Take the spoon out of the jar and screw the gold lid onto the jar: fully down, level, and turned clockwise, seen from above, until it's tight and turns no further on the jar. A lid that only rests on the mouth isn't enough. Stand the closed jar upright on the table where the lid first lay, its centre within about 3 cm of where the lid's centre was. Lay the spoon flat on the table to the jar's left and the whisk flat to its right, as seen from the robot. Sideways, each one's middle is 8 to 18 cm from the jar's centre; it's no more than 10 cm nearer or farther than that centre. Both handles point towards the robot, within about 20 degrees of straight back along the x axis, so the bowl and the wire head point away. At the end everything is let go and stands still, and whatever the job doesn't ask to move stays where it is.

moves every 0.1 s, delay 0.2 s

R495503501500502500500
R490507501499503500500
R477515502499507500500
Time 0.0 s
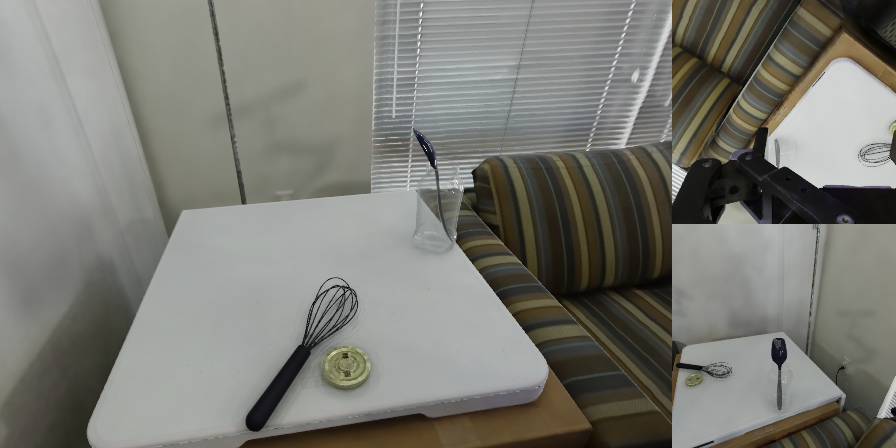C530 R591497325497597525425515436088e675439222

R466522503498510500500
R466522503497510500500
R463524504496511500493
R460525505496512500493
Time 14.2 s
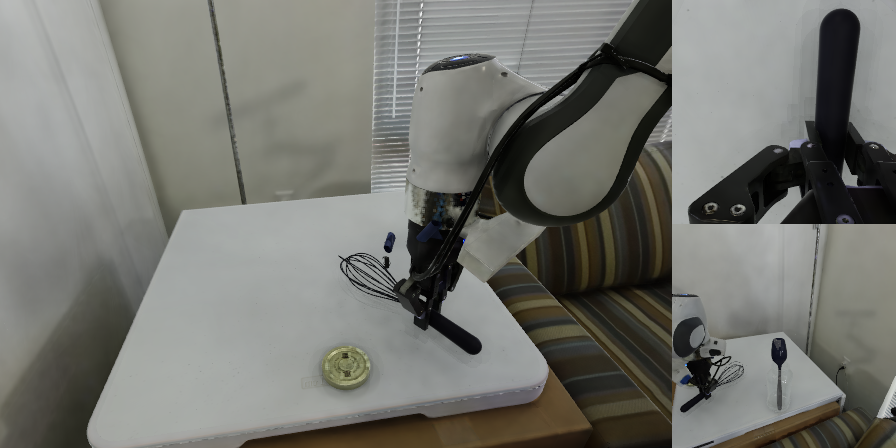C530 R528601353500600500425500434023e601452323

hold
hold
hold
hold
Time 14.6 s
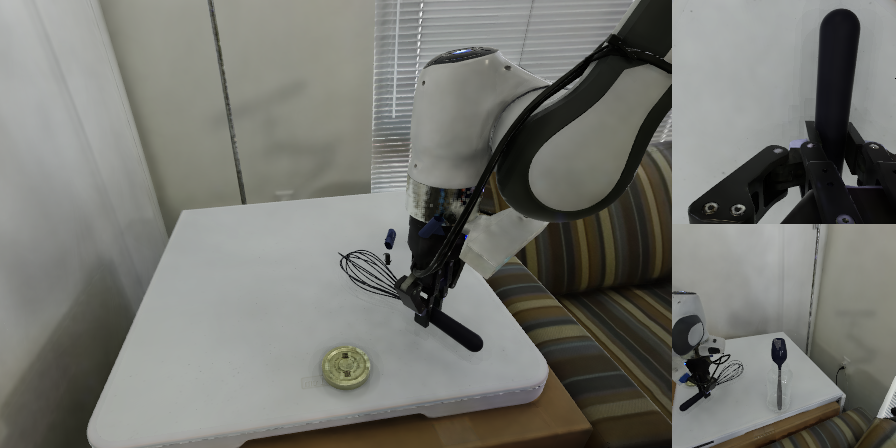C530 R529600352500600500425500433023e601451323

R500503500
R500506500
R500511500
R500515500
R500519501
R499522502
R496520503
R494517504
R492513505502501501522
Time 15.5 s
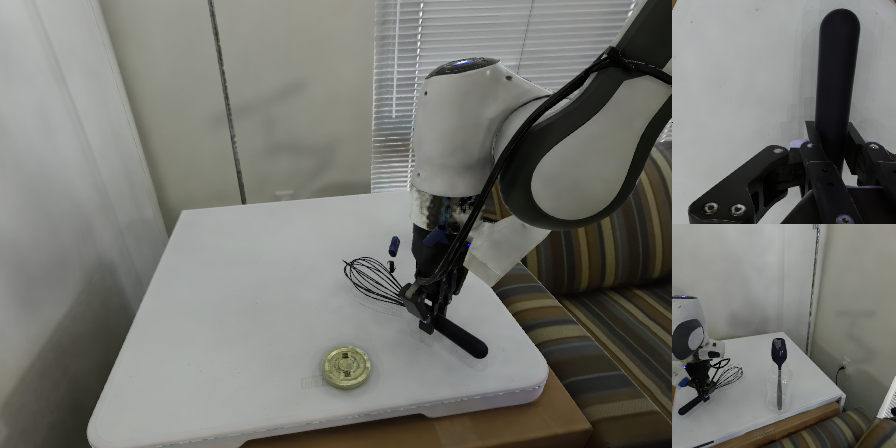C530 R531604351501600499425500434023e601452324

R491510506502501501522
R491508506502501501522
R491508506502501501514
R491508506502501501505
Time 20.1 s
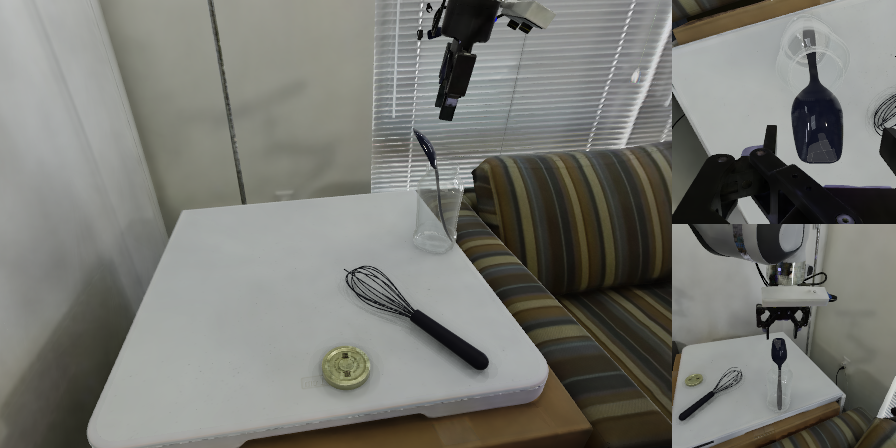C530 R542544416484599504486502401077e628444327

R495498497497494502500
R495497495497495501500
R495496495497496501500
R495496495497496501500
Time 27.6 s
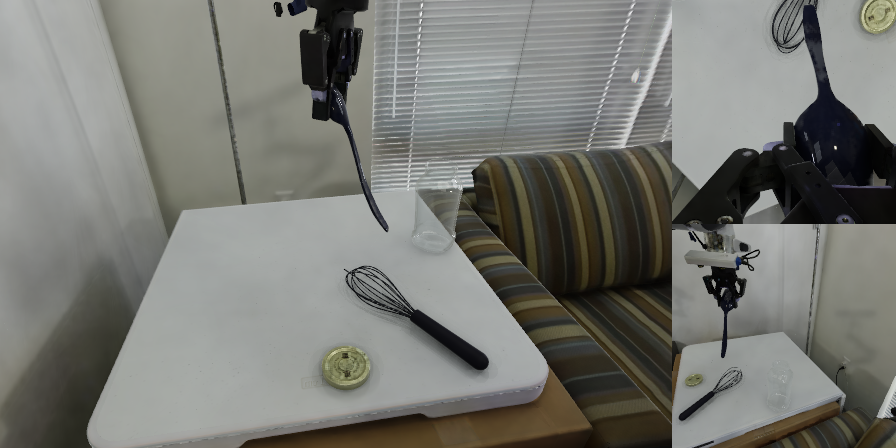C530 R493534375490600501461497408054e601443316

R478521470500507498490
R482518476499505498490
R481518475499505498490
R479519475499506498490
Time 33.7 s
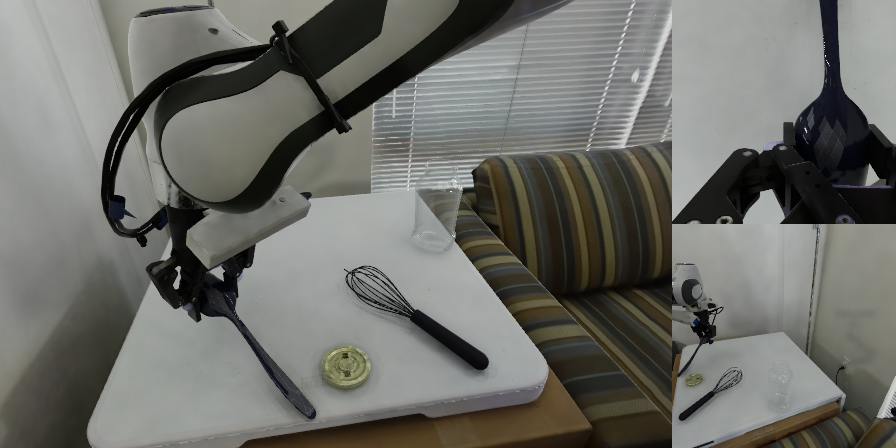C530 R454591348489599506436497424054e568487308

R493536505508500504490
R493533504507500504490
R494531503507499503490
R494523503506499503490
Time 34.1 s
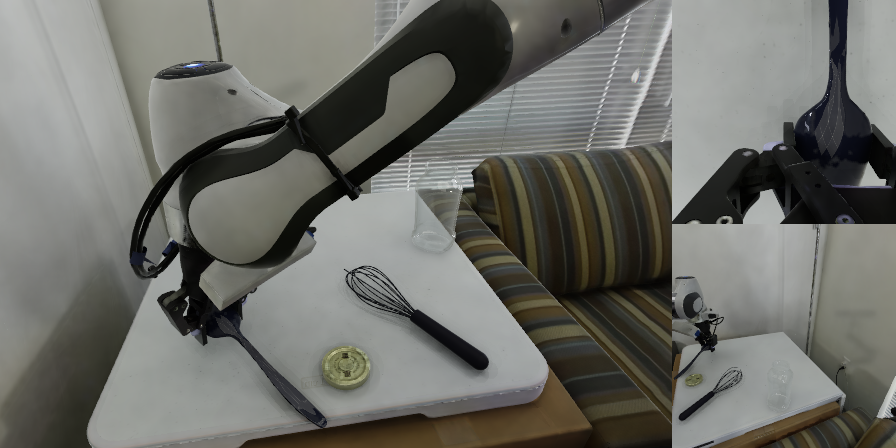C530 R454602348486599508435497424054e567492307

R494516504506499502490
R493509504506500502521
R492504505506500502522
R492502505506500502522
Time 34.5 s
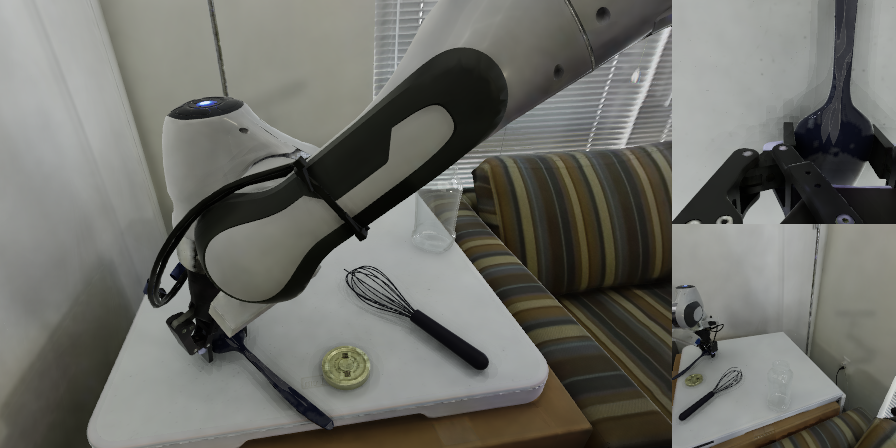C530 R455607348486599509435498424054e567496307

R492501505505499502514
R493502505505499502506
R493502504505499502500
R494503503505500502500
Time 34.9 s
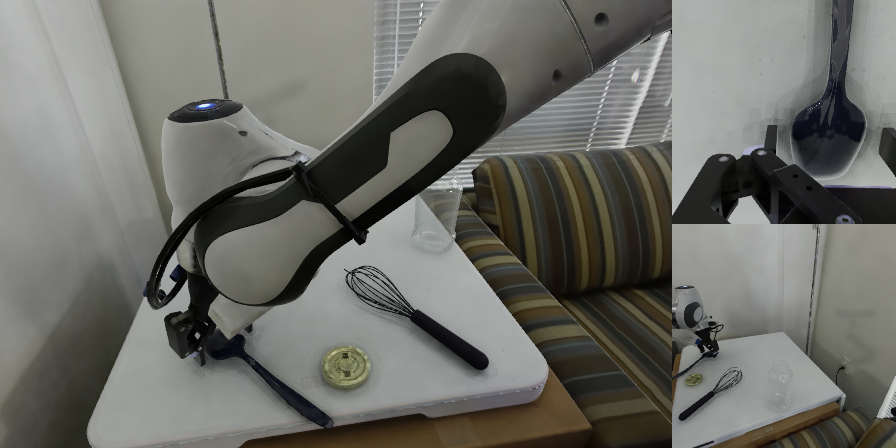C530 R454607348485598510436498424075e567497307

R496502501503500501500
R498501501
hold
R500499503
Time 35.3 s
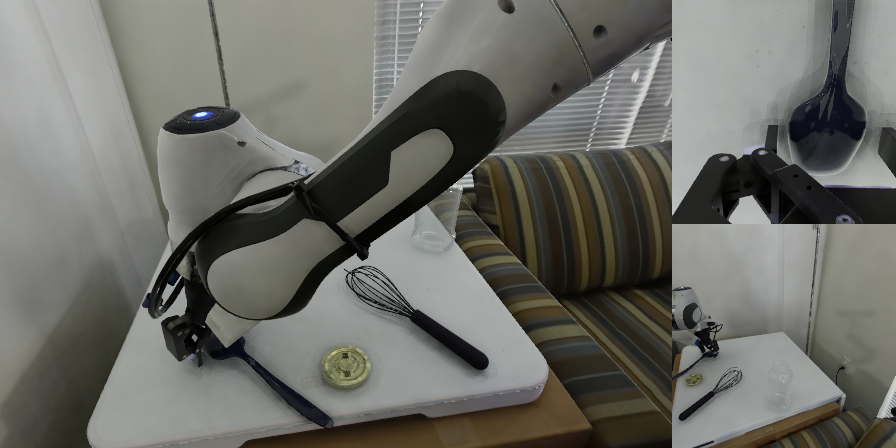C530 R452608348484598513436500423075e566498306

R501499502
R502494499
R504489498499499499500
R510476496499495498500
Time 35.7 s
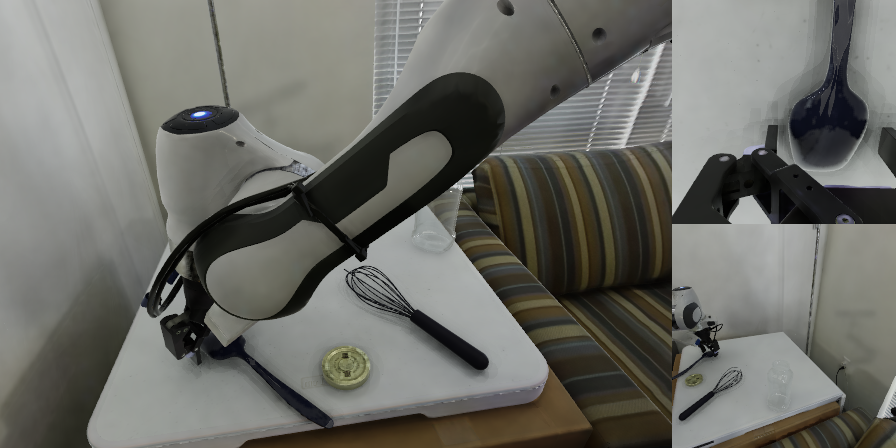C530 R452608349484598514436500423075e566497306

R515464493499492497500
R528456489498486495500
R539453485496482493500
R552459482495477492509
R561465480495474490509
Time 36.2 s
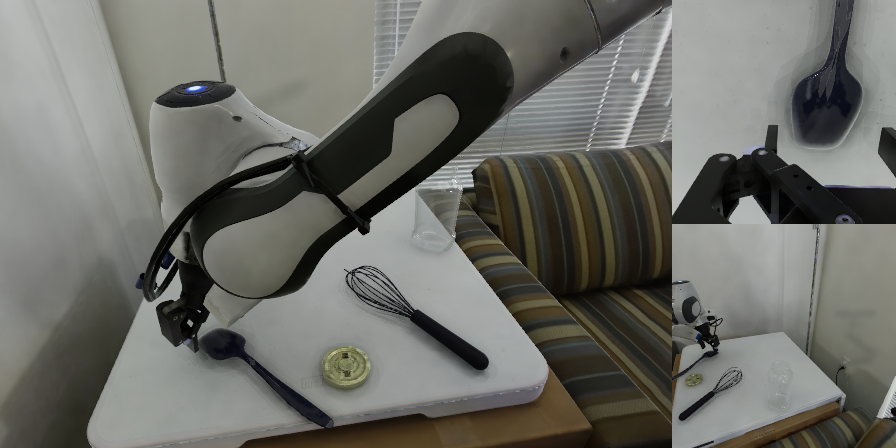C530 R453599350484598514442502418075e568489307

R553476480496479491507
R556482477496479491500
R559486474496477491500
R552488475496480492500
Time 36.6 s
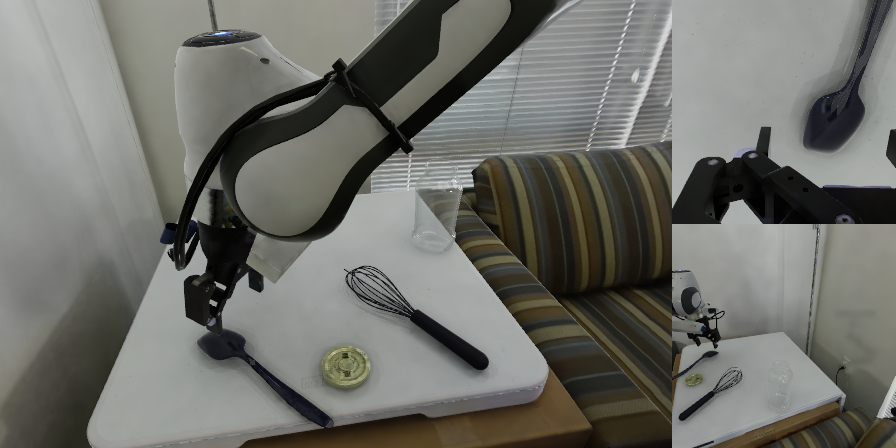C530 R463592349487599509459503409085e573476312

R555490476496480493500
R557492477496480493500
R557494477497480493500
R545493480497484495500
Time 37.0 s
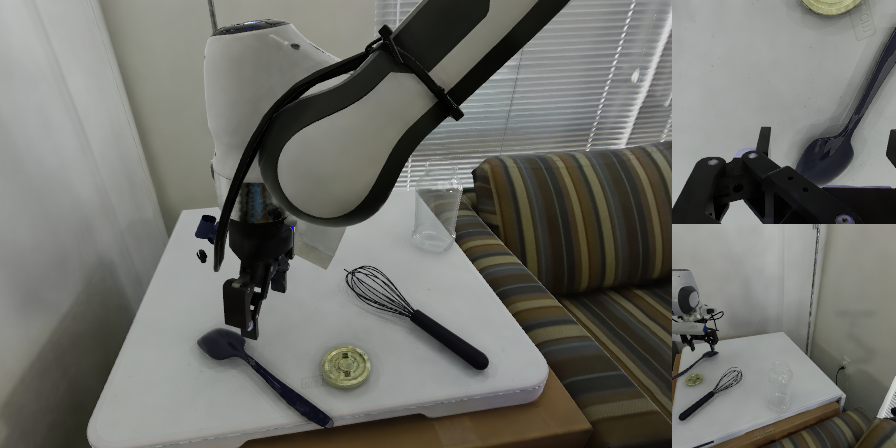C530 R475592345492600505475503403085e578469314

R540493480498486496500
R536493480498487497500
R535494481498488497500
R533494482498489498500
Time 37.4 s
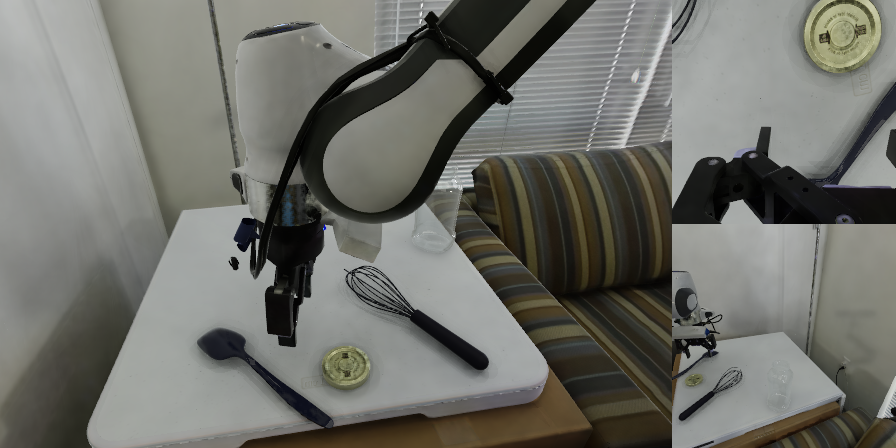C530 R484593343496600503487502401085e582464316

R530493484498490498500
R527492485498491498500
R524492485498492498500
R523492485498492498500
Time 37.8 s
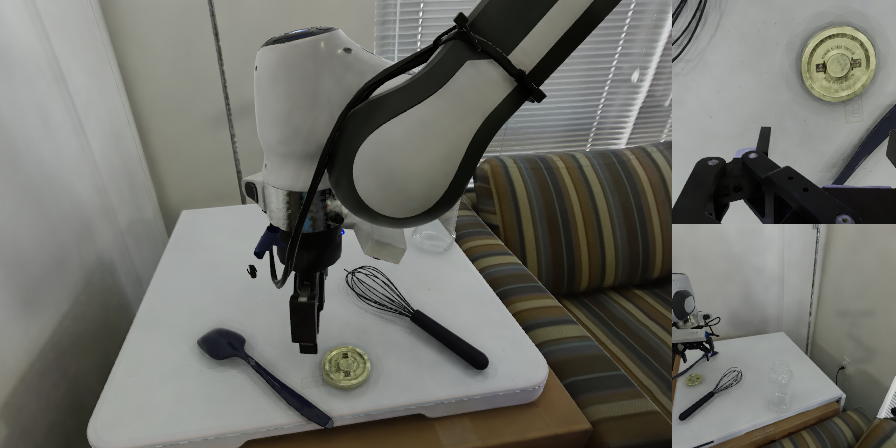C530 R489594342498600502494502400085e584462317

R523492486498492499500
R522492486498492499500
R520491487498494499500
R517491488499495499500
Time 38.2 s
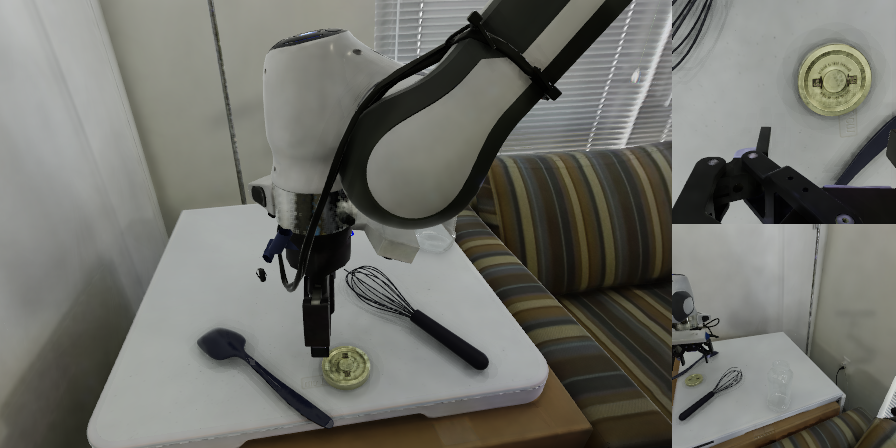C530 R492595341499600501498501400085e585461317

R515490488499495499500
R514490488499496500500
R513491488499496500500
R513491489499496499500
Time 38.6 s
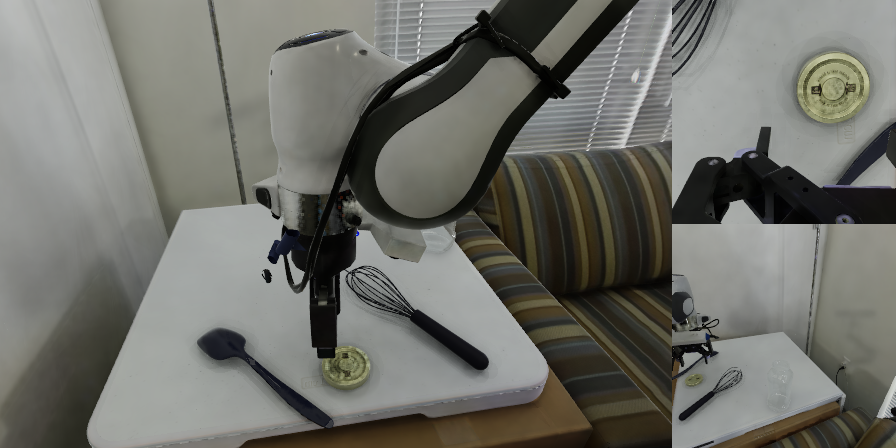C530 R493595340499600501499501400085e586459317

R514493490499496499500
R513497490499497499500
R511501492
R507503494
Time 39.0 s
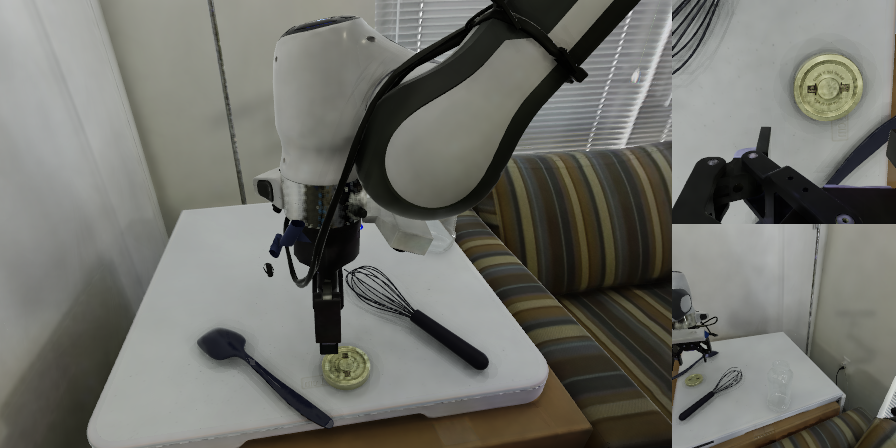C530 R494591339499600501502501400085e587457317

R502504497
R499503499
R497501501
R497501502
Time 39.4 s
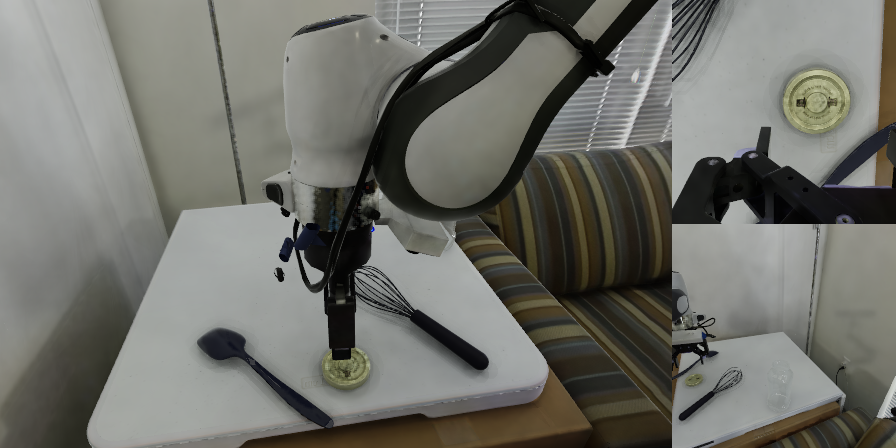C530 R497592337500600500503500400085e588456316

R497501502
R497501502
R497501501
R497501501
R497501501
R497501501
R498501501
R498502501
R499502500
R499502500
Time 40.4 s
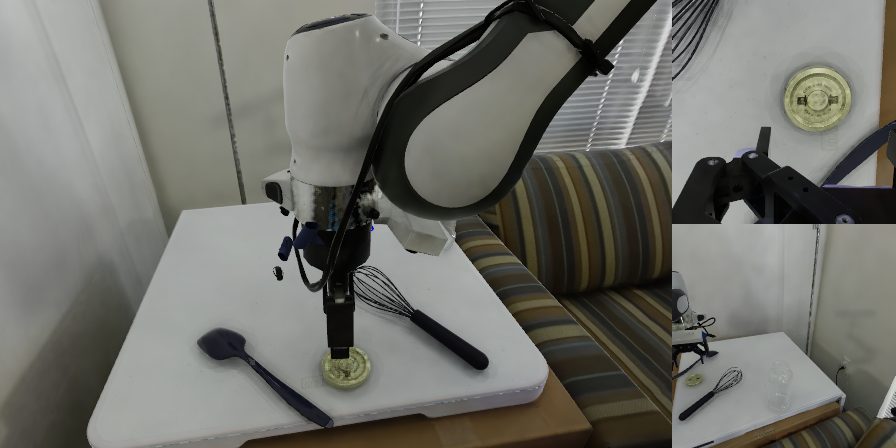C530 R496592338499600501503501400085e588456316

R499502499
R499502499
hold
hold
hold
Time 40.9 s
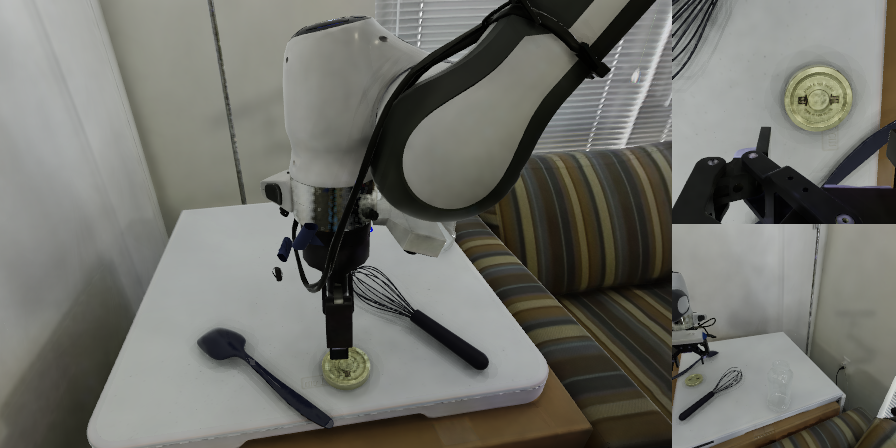C530 R496592338499600500503500400085e588456317

hold
hold
hold
hold
hold
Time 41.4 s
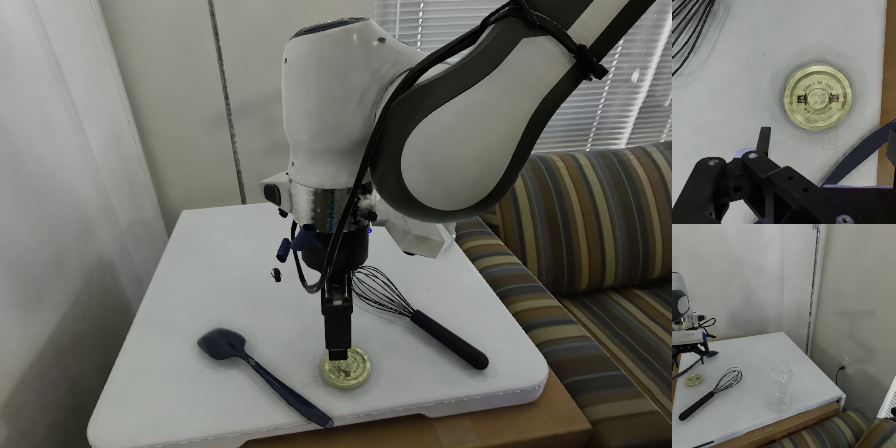C530 R496592338499600500503500400085e588456317

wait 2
R502503501
R503507501
R505517501
R507526501
R506534502
R504539502
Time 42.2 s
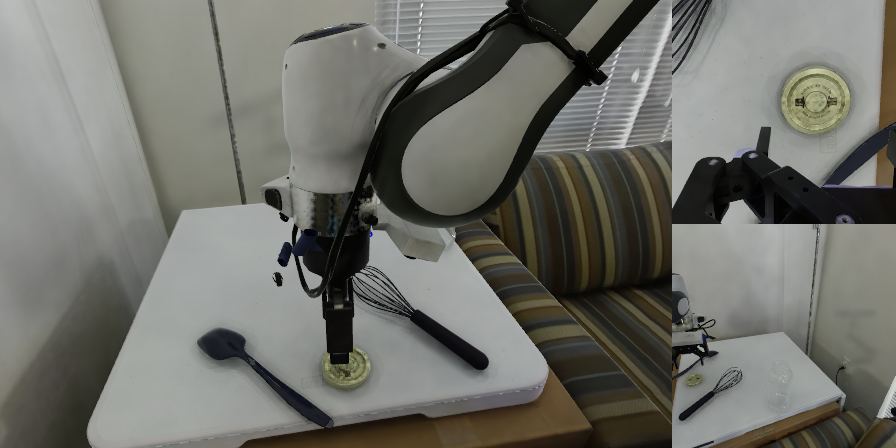C530 R497595337500600500503500400085e587458317

R500536502
R498531502
R495522503
R494515503
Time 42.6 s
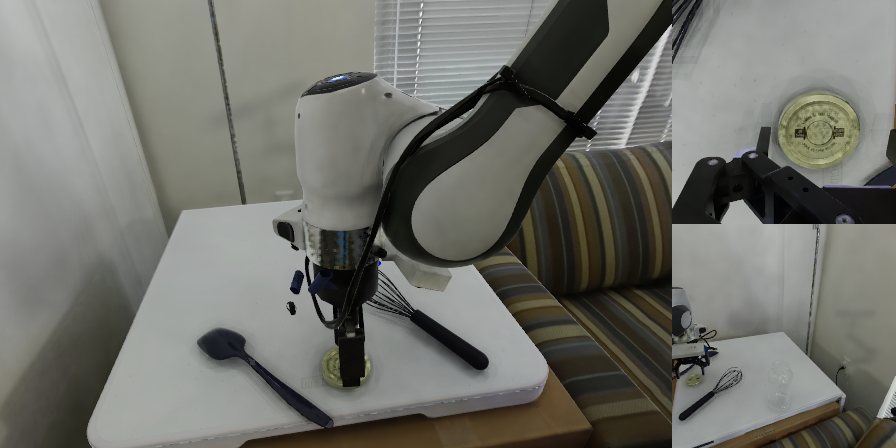C530 R500606337501600499504499400085e585463318

R494509504501502502500
R495506504501502502500
R496504504502502502500
R497503503
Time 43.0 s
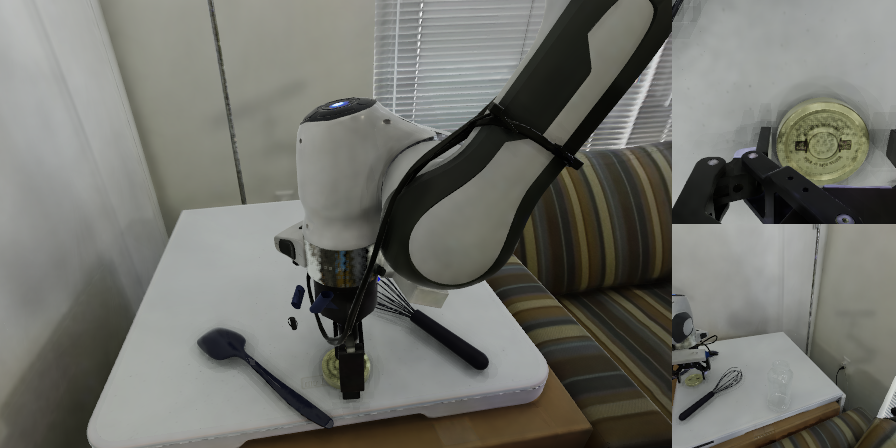C530 R499609337501600499504499400085e584466319

R497502502
R497502502
R497502503501502502460
R498502502501502501460
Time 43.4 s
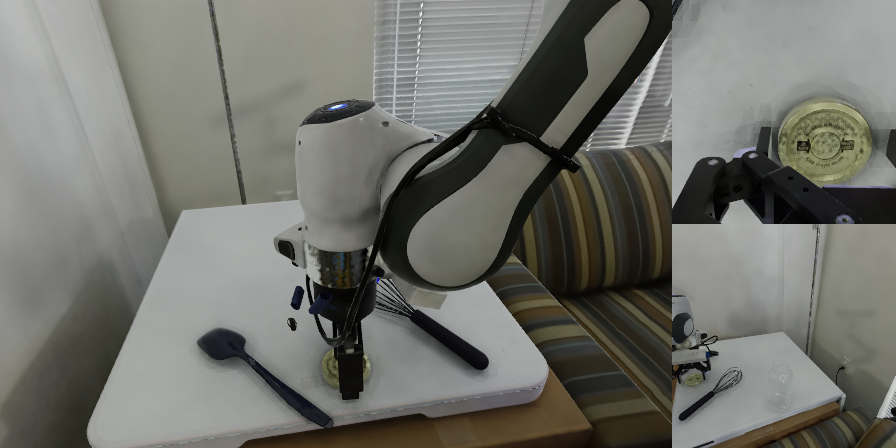C530 R499609337501600499504499400085e583466319

R499501501501501501460
R499501501500501500460
R501502498500500500460
R501502498500500500460
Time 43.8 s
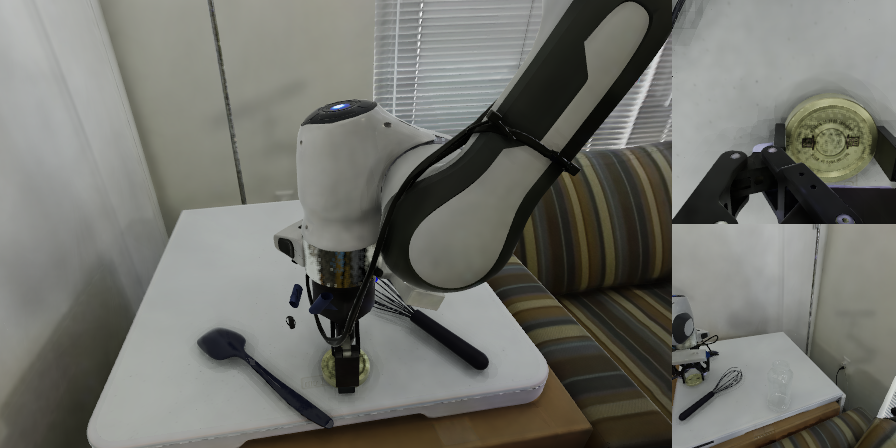C530 R498609338500600500502500400065e583467319

R501502498500500500460
R501502498
R501502498
R502502498
R502502498
R502496499500499500490
R502490499500498500490
R505476503500494500490
R508462508500491500490
R515446518499486499490
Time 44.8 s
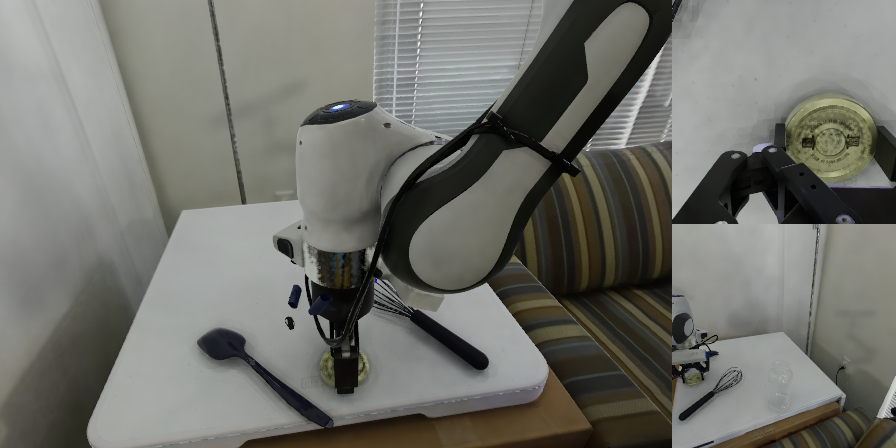C530 R498609338499600501503501400065e584465319

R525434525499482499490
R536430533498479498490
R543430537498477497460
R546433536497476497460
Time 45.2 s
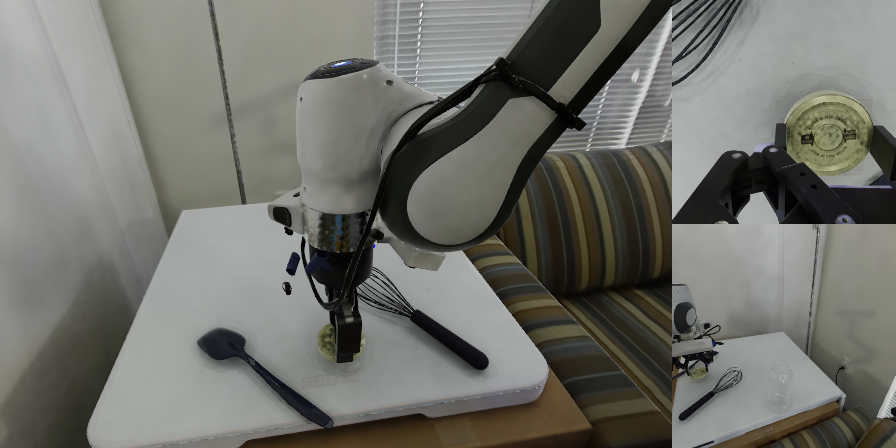C530 R498596346497600503517503402057e589459320

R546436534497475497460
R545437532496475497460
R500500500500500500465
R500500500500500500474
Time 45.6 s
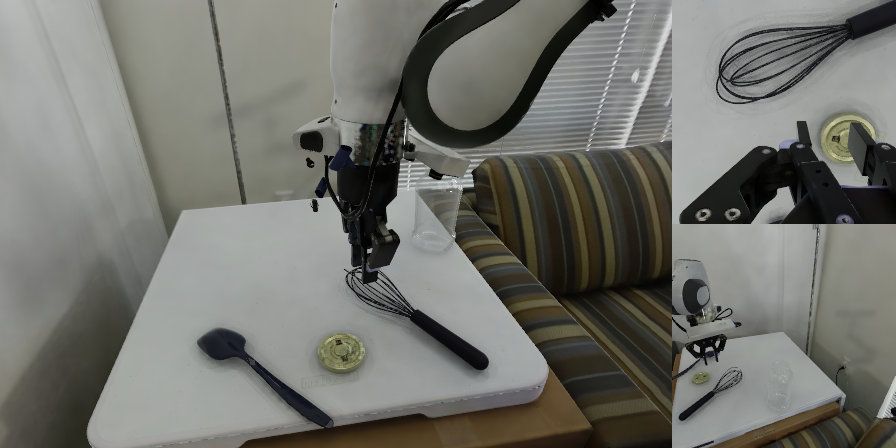C530 R508579362498600503539504408026e599451322

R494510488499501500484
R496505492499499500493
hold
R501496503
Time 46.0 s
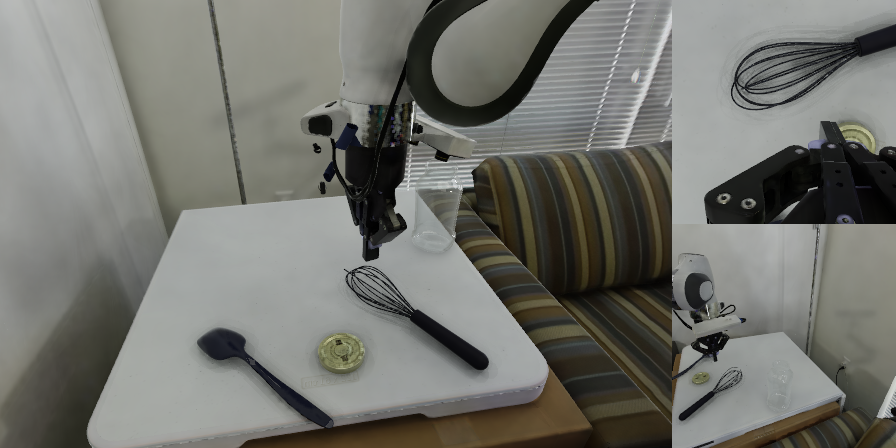C530 R508580361498600503539504408000e601450322

R501495503
R501495502
R501495502
R502496501
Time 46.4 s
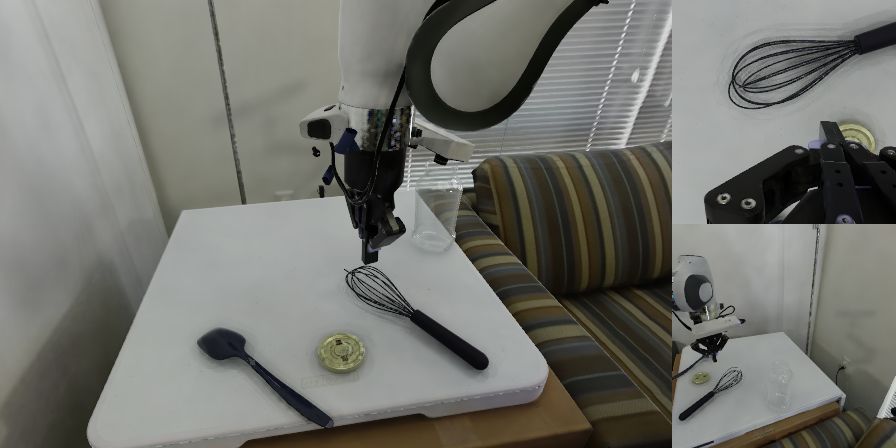C530 R508580362497600503539504408000e600450322

R502497500
R503497499
R503497499
R502497498
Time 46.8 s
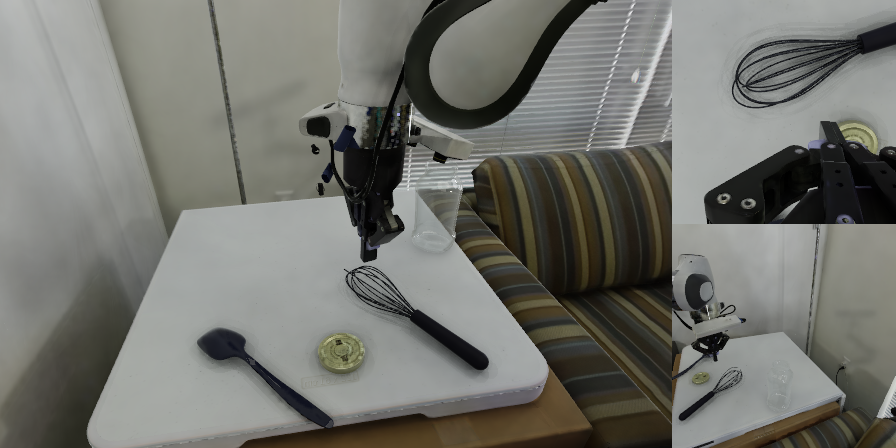C530 R507580362497600504538504408000e601450322

R502498498
R502498497
R502499496
R502499496
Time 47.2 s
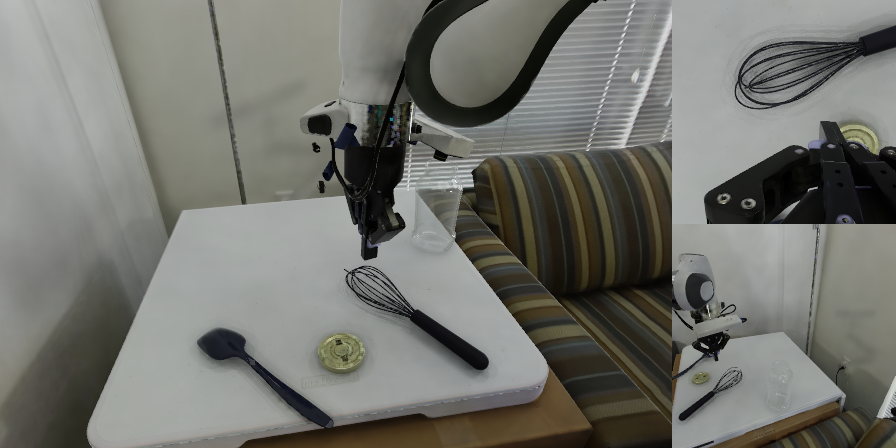C530 R508579363497600504539505408000e601450322

R502500497
R503500497
R503500498
R502500499
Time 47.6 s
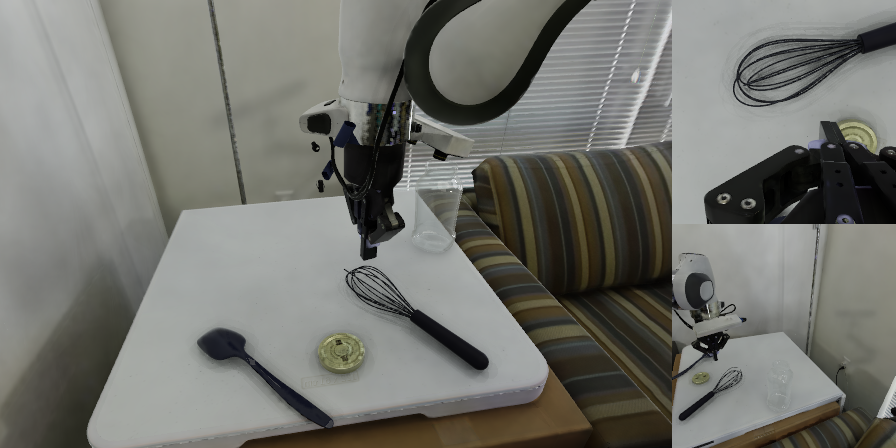C530 R507579362497600503539504408000e601450322

hold
hold
hold
R498503496500500500514
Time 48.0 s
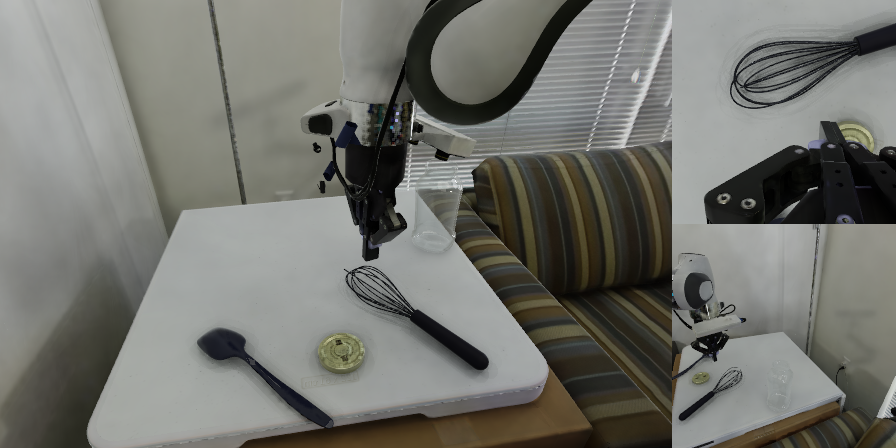C530 R508579362497600503539504408000e601449322

R495506492500501500508
R489514482499501499529
R482521474499502499521
R476528468499503499540
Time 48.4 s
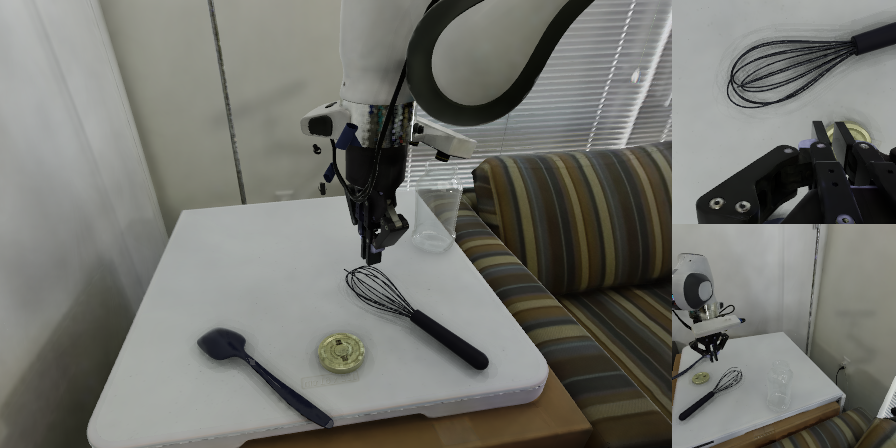C530 R508580360498600502540503408012e600450321

R473535466499503499540
R474536471499503499533
R475541479500503500540
R474545486501503501533
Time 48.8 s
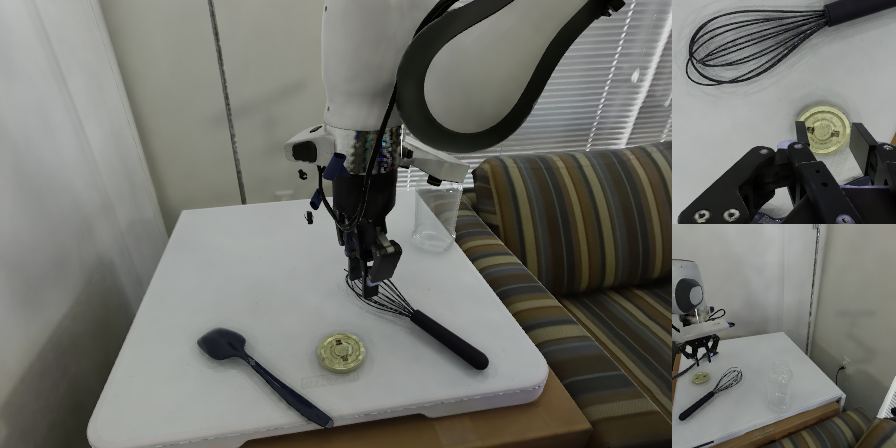C530 R504586348500600499540499408046e596452320

R477540494502503501524
R479542500502503502519
R481541505503502502510
R483538508503502502500
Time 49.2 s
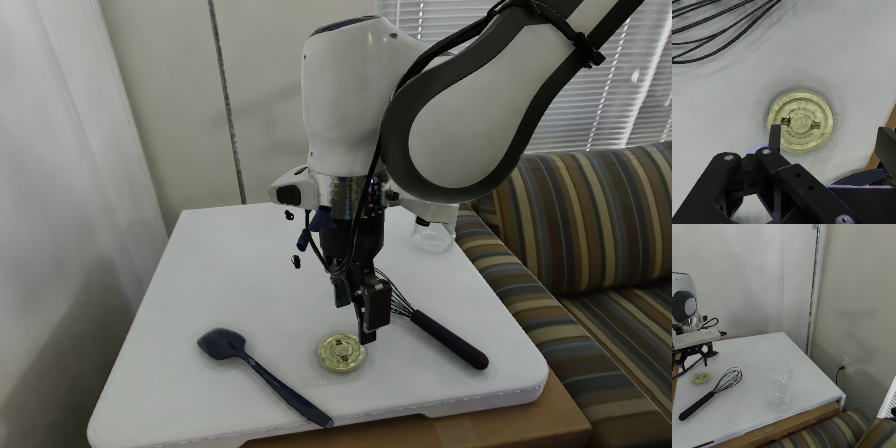C530 R501595341502600497538496408080e591458320

R485536509504502502500
R485533509504501502500
R486529509504501502500
R486524509504501502500
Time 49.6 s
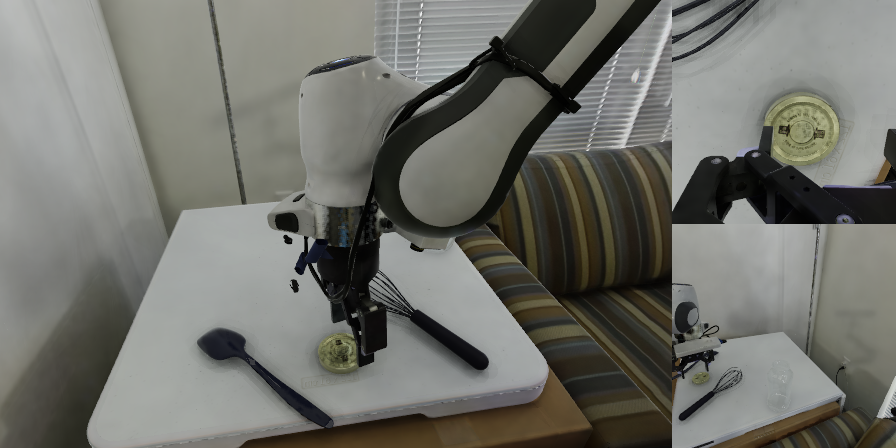C530 R500602341502600496538496407082e588463321

R486522509504501502500
R486521509505501502500
R487521508505501502500
R487521508505501502500
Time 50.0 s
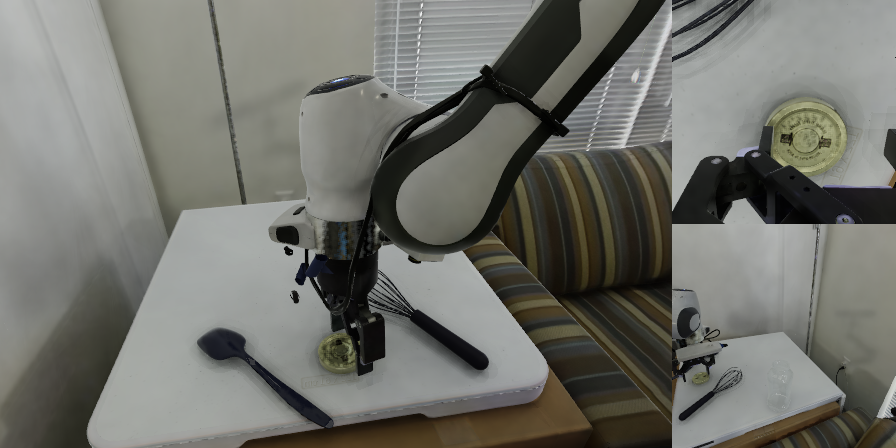C530 R500605341502600496538495407082e587465322

R487521507504501502500
R488520508504501502500
R488519508504501502500
R488517508504501502500
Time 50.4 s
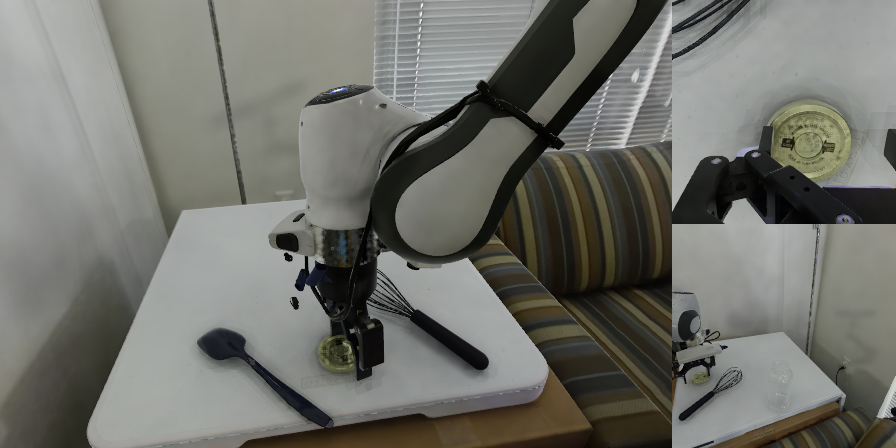C530 R500608341502600496537495407082e586467322

R489517508504501502500
R489517507504501502500
R489517507504501502500
R489517507504501502500
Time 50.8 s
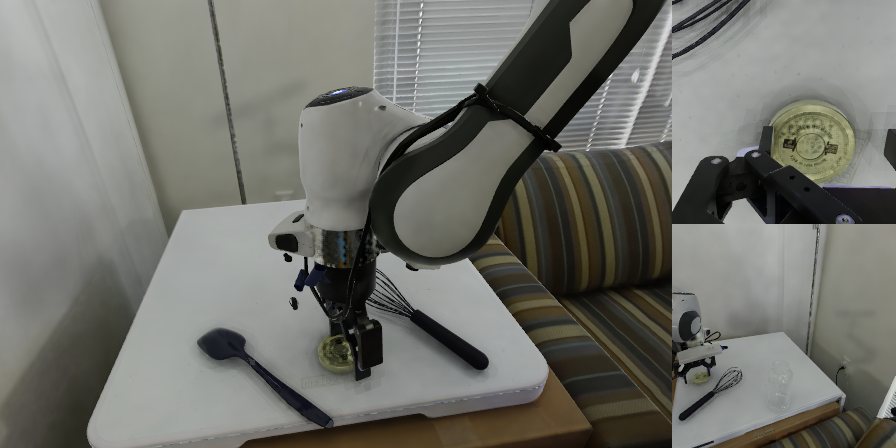C530 R499608342501600496537496407082e586467322

R491516505503500501500
R493516504
R494515503
R494515503
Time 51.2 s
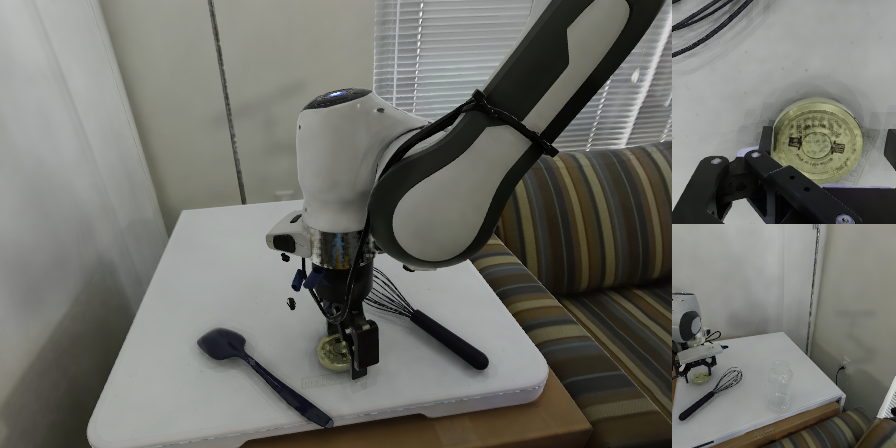C530 R498608343501600498537497407082e585468322

R494515503
R494513503
R494511503
R491509505503501501507
R489508506504501502507
R489508506504501502505
R489510507504501502500
R489512507504501501500
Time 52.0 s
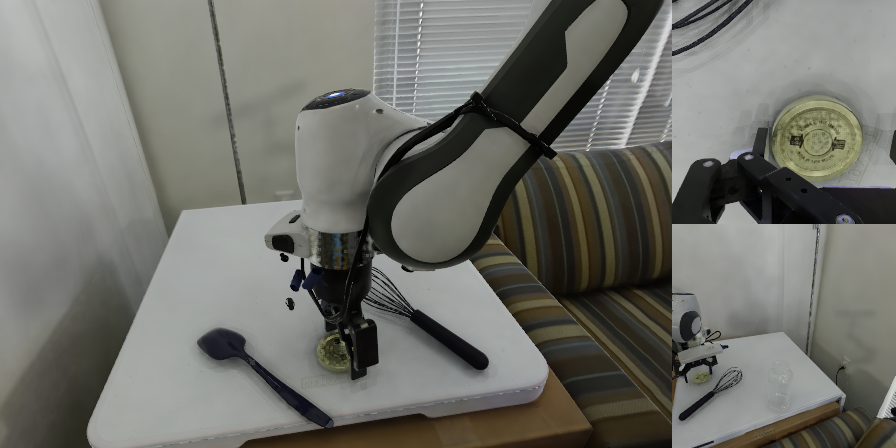C530 R498608343500600498537498407088e585468321

R490514507504501501500
R491514506503501501500
R492512505503501501500
R492510505503500501500
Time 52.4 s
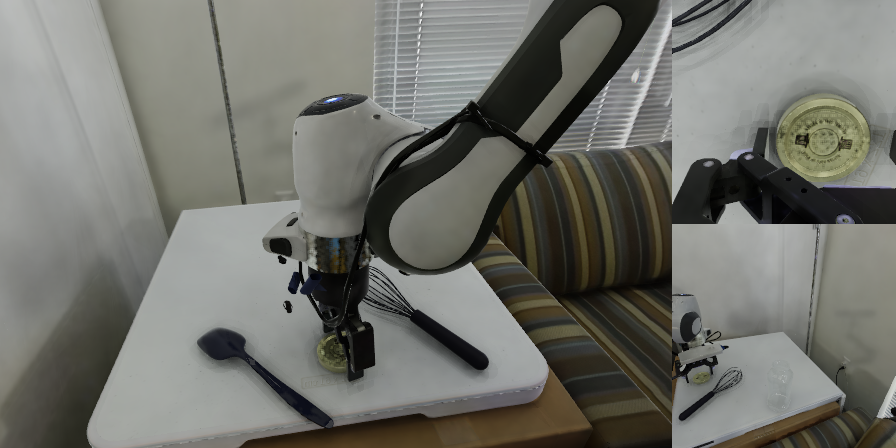C530 R497610343500600499537499407088e584469321

R492508505503500502500
R492507505503500502500
R493507505503501501500
R493506505503501501500
